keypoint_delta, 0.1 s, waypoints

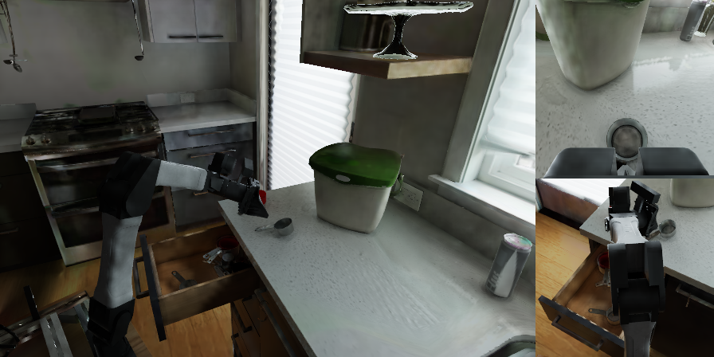R -6 534 831, 92 39 5, 8 -8 -99, 0. Camera 603, 0 44 90, 100 -1 0

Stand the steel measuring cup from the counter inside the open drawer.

R500507503500498508500498480
